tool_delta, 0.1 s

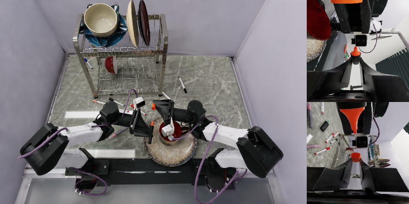R 20 735 417, -99 3 16, -3 -100 3, 25. L 0 731 284, 98 0 -19, 0 -100 0, 26. Camera 956, 2 86 51, 100 -2 0

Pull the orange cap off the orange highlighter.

R492508499498497499475 L495498499501499498474
